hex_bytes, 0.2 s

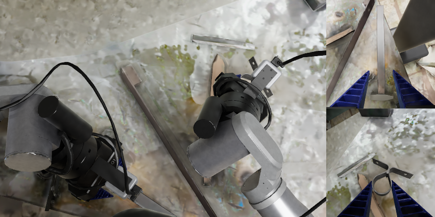R 180 1012 281, 29 72 63, 78 20 -59, 38. L -90 958 62, 42 87 -28, -54 -1 -84, 49. Camera 1086, 0 98 22, 100 0 0

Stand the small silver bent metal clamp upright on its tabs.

7EA80081485968B92EFFF800800800800800800835
